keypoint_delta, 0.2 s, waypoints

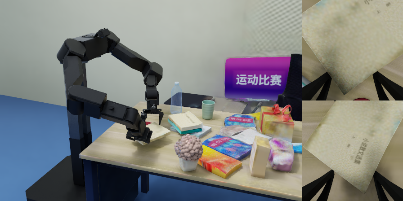R -48 758 1485, 18 81 56, 93 4 -36, 75. L 7 753 1663, 2 94 -34, -100 0 -8, 75. Camera 820, 0 34 94, 100 0 0

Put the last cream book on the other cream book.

R511476508515497504505492504 L523474496501498498493497489
